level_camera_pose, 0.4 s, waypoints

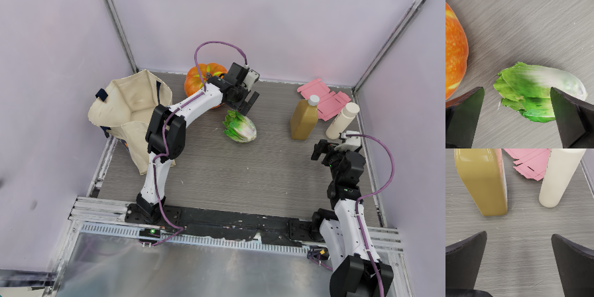R 421 781 446, 15 25 96, 99 -1 -15, 87. L 82 787 648, 38 77 51, 77 4 -64, 87. Camera 929, 2 87 49, 100 -2 0
R605695361515525596599499485087 L521697412538577551577504436087

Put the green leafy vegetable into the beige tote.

L529701413548573549569504427088
